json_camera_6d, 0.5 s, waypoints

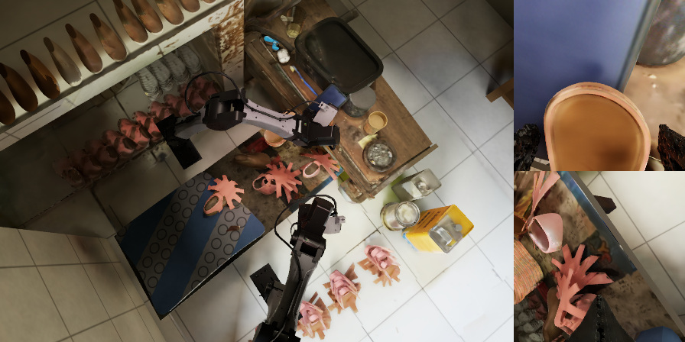R 165 128 1151, 12 -25 96, -4 97 26, 0. L 242 -185 1308, 44 -45 77, 82 55 -15, 87. Camera 1311, 0 -23 -97
{"right": {"position": [0.165, 0.128, 1.151], "rotation": [0.992, 0.064, -0.104, -0.035, 0.966, 0.256], "gripper": 0.000}, "left": {"position": [0.242, -0.185, 1.308], "rotation": [0.357, -0.703, -0.615, 0.824, 0.547, -0.147], "gripper": 0.087}}

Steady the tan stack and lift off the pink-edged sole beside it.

{"right": {"position": [0.165, 0.128, 1.151], "rotation": [0.993, 0.064, -0.104, -0.035, 0.966, 0.256], "gripper": 0.000}, "left": {"position": [0.242, -0.185, 1.311], "rotation": [0.361, -0.702, -0.614, 0.824, 0.548, -0.142], "gripper": 0.076}}
